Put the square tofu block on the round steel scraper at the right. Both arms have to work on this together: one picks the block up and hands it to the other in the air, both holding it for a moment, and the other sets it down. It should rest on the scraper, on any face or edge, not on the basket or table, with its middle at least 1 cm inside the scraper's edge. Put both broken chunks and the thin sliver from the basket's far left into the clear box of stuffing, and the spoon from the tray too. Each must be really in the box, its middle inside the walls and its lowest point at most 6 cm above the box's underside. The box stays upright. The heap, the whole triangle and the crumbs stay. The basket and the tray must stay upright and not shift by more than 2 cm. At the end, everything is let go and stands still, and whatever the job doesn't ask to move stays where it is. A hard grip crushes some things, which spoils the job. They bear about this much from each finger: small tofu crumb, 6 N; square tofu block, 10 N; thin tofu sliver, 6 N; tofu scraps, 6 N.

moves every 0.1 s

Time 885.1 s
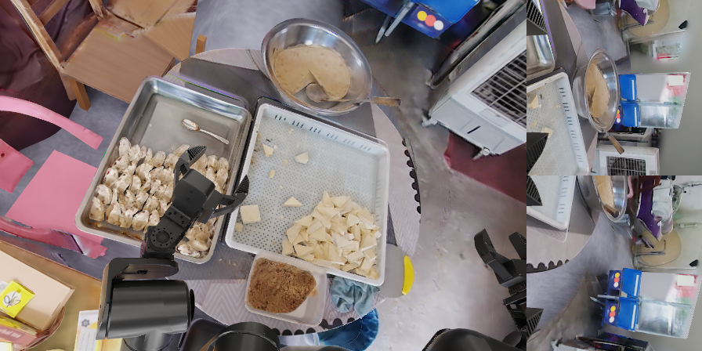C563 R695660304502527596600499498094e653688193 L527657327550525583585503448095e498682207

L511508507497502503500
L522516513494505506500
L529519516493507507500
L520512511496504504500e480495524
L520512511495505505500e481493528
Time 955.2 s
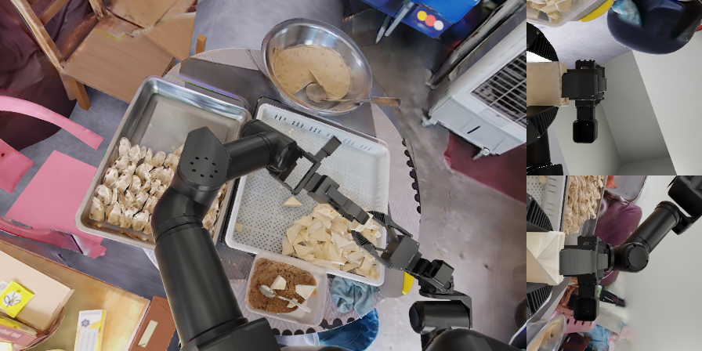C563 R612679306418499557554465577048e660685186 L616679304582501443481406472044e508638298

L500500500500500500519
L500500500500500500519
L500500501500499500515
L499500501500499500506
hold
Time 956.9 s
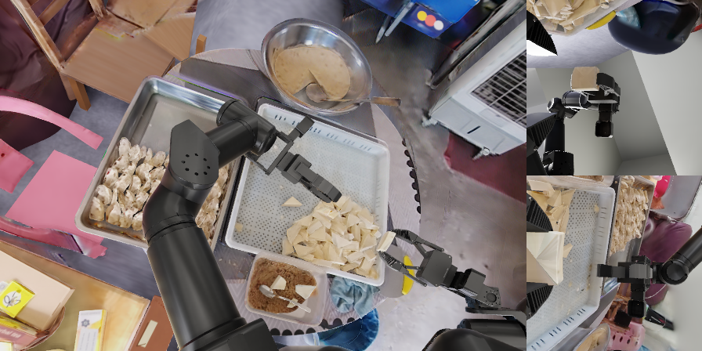C563 R630683294422534553543468584048e678673176 L598679316582500443481406471062e504635298

R526505489490499483500 L495502504e500504499
R526505492491500483500
R526507493491500483500
R525509493490499483500
R525509494490499483500
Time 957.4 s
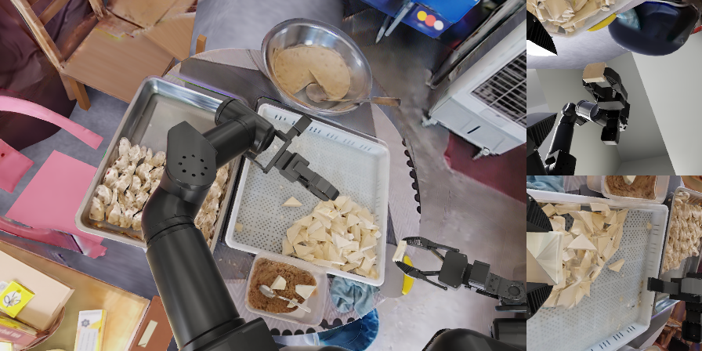C563 R642687290435562544534472590048e690663178 L597679317582500443481406472062e504636297

R524510494490499484500
R525510494490499484500
R525511495490499483500
R524511495490499483500
R522513495490499484500
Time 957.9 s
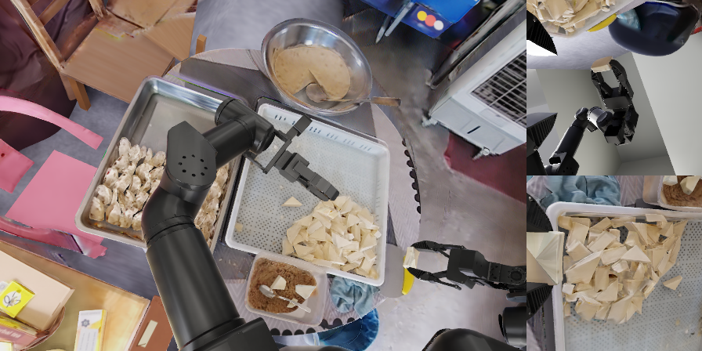C563 R656694286458587528526482595048e701651187 L597679317582501443481406472062e504636297

R521515495490499484500
R519519495489499483500
R517521496489499483500
R513523497490499484500
R510525498490499485500
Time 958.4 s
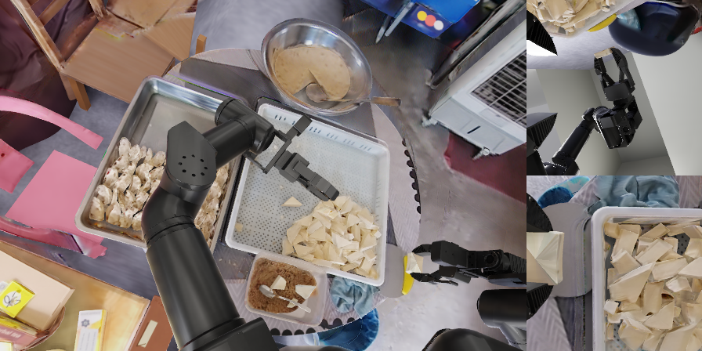C563 R666704284487599510521493598048e702648199 L597679317582501443481406472062e504636297

R505531498491499488500
R503534499493500491500e495504522
R502532498494500493500e496501518
R502525500497500495500
R500522501
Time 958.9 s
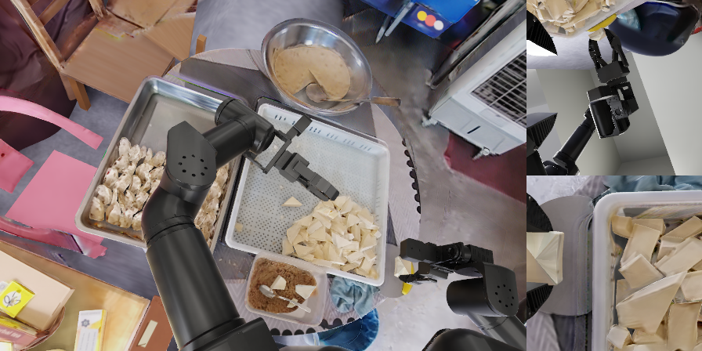C563 R667719283500600501520499598048e700651207 L597679317582501443481406472062e504636297

R501518500
R500515499
R500512500e501498502
R500510500e502496502
R503507500
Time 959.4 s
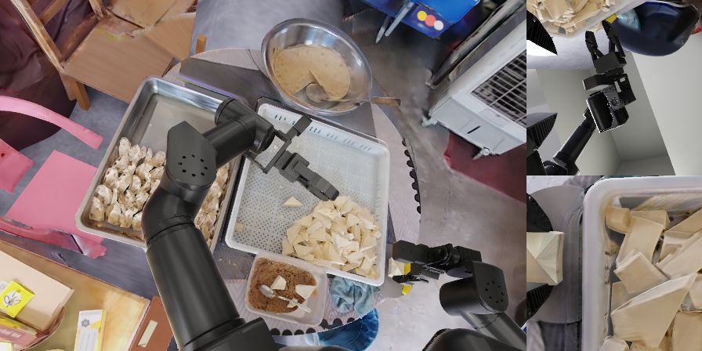C563 R667725283500600501520500598048e699652208 L597679317582501443481406472062e504636297

R502507500
R501507500
R499508499
R500506499
R500504499
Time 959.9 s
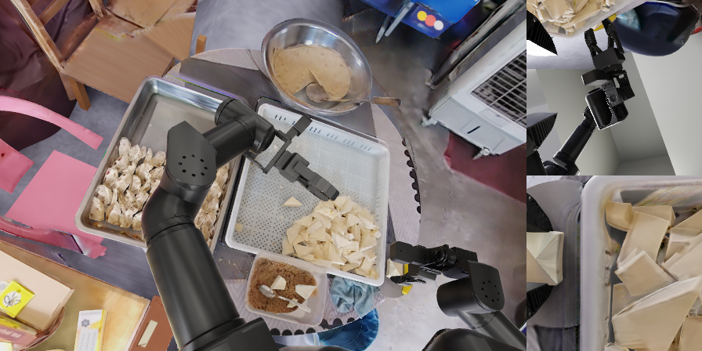C563 R667728283500600500520500598048e699653208 L597679317582501443481406472062e504636297

hold
hold
hold
hold
R499500500500500501523
R500500500500500500523
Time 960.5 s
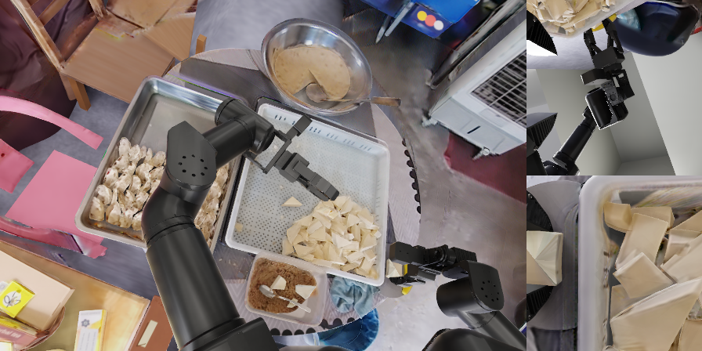C563 R667729283499600500520500598057e699653208 L597679317582501443481406472062e504636297

R501499501500500500519
R501499501500500500508
hold
hold
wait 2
R500485500
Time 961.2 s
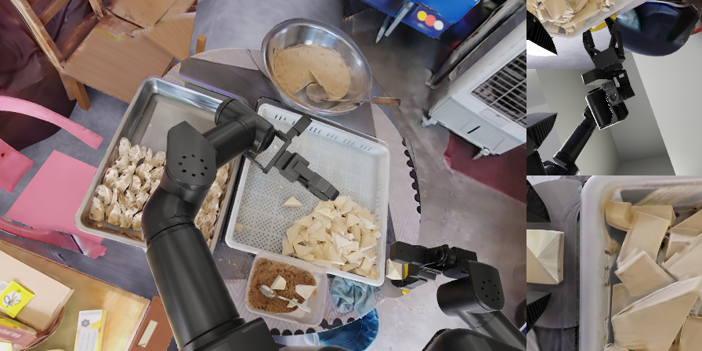C563 R667728283499600500520500598070e699653208 L597679317582501443481406472062e504636297

R500469500
R504454501
R506449500
R516449497
R524453494e517463486
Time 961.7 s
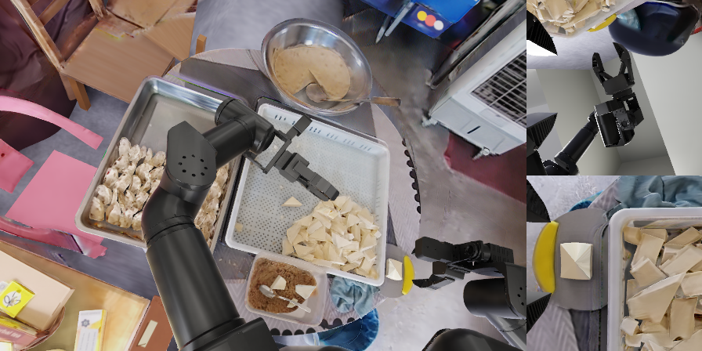C563 R671706281499600499520501598070e704643206 L597679317582501443481406472062e504636297

R533457491e517459479
R536459490
R522476494
R509491500
hold
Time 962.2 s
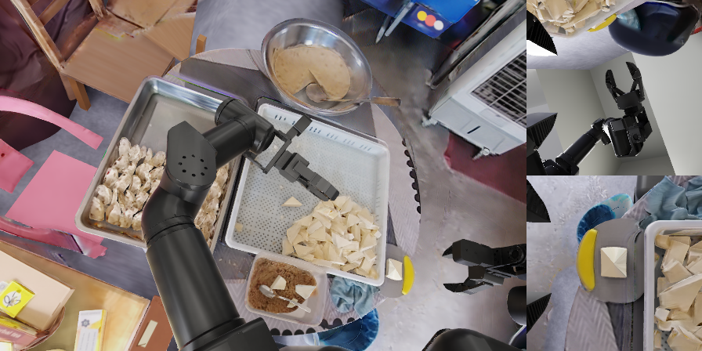C563 R681693278499600500520500598070e709631199 L597679317582501443481406472062e504636297

hold
hold
hold
hold
hold
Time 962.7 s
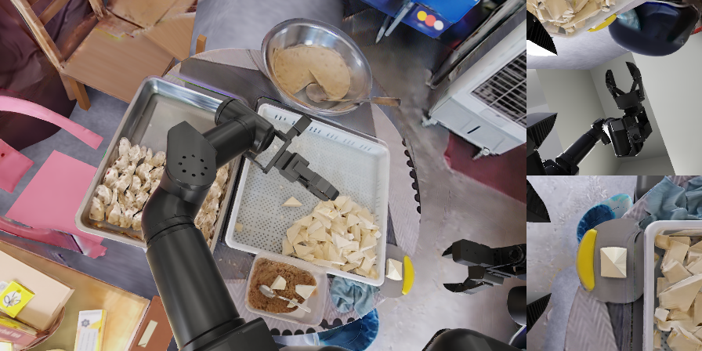C563 R681693278499600500520500598070e709631199 L597679317582501443481406472062e504636297

hold
hold
hold
hold
hold
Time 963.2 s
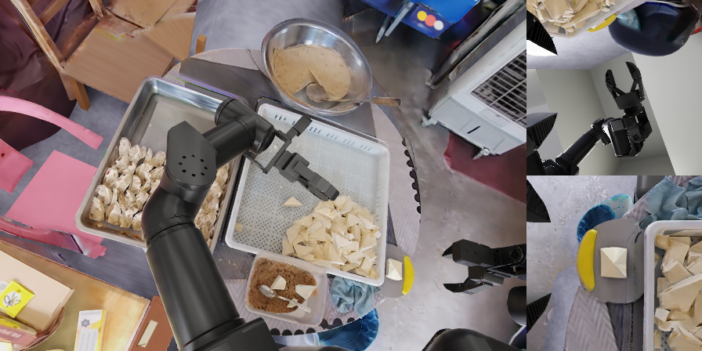C563 R681693278499600500520500598070e709631199 L597679317582501443481406472062e504636297

hold
hold
hold
hold
hold
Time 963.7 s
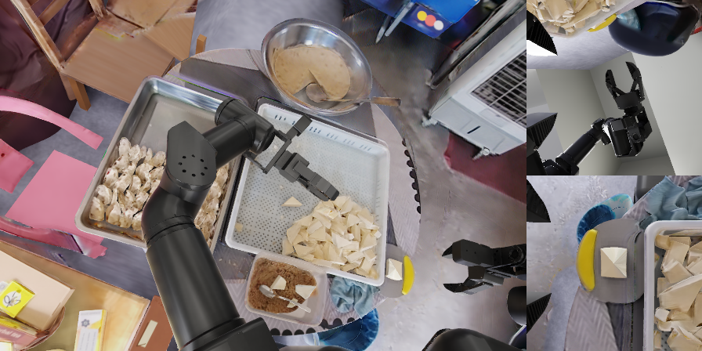C563 R681693278499600500520500598070e709631199 L597679317582501443481406472062e504636297

done
